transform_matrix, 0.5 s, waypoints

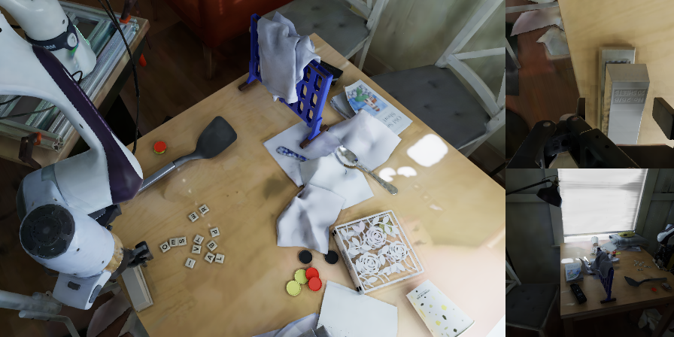R 423 -492 35, -2 2 -100, 72 70 0, 69. Camera 727 -548 820, -13 43 -89, 96 29 0
matrix: -0.698 0.715 -0.022 0.423 0.715 0.699 0.024 -0.492 0.033 0.001 -0.999 0.035; gripper: 0.069

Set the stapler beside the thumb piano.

matrix: -0.698 0.716 -0.002 0.426 0.716 0.698 0.006 -0.495 0.006 0.003 -1.000 0.011; gripper: 0.068
